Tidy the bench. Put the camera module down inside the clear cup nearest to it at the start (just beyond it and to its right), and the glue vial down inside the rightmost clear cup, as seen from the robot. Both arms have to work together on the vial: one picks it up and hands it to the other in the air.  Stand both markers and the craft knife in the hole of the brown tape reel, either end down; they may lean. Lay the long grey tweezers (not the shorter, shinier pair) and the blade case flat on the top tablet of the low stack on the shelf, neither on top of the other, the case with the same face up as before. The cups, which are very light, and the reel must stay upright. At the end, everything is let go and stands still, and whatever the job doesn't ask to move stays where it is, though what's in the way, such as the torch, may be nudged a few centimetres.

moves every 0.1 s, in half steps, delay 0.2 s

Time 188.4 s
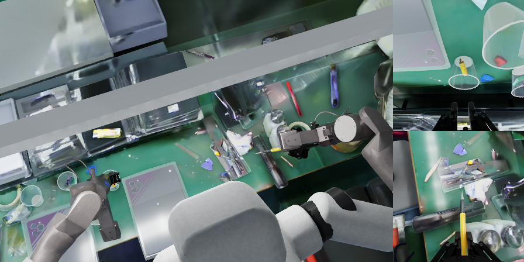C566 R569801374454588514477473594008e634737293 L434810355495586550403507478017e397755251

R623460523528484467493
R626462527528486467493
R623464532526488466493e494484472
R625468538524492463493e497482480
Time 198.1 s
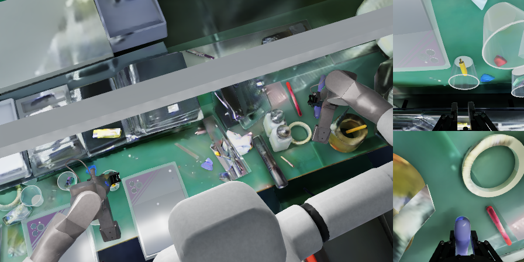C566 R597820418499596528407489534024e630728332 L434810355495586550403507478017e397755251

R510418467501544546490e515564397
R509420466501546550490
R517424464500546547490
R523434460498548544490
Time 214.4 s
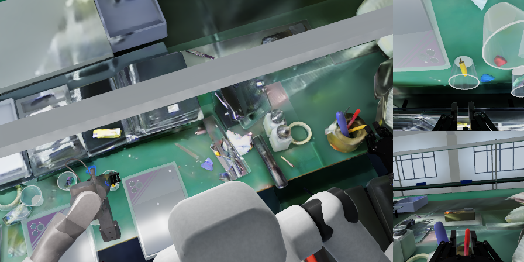C566 R626793389457485589589509545021e611767273 L434810355495586550403507478017e397755251

hold
hold
hold
hold
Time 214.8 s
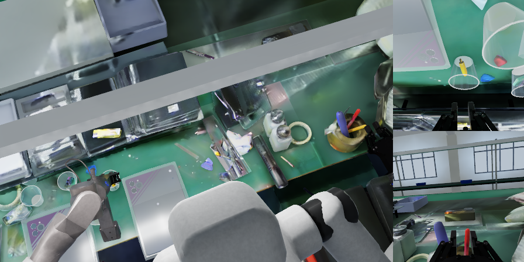C566 R626793389457485589589509545021e611767273 L434810355495586550403507478017e397755251

hold
hold
hold
hold
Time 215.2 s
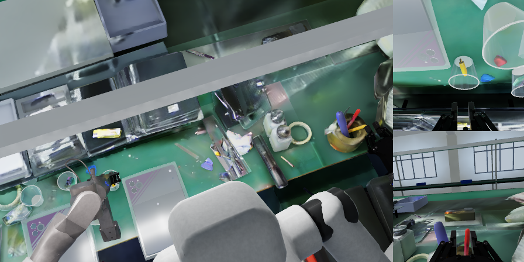C566 R626793389457485589589509545021e611767273 L434810355495586550403507478017e397755251

done
